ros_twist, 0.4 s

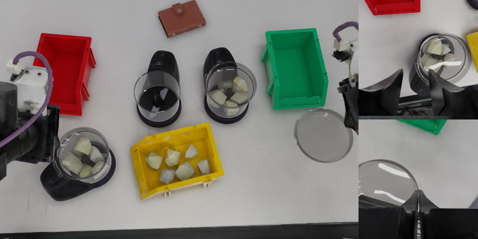R 267 -311 165, 38 16 -91, 41 -91 1, 3. L 230 263 172, 57 -10 -81, -18 -98 0, 41. Camera -1 13 868, 36 0 -93, -1 -100 0

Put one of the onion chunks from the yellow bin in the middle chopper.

right_twist: {linear: {x: 0.000, y: 0.001, z: 0.004}, angular: {x: -0.01, y: -0.02, z: 0.01}}
right_gripper: {position: 0.000}
left_twist: {linear: {x: -0.001, y: -0.216, z: -0.009}, angular: {x: -0.25, y: -0.19, z: -0.01}}
left_gripper: {position: 0.046}
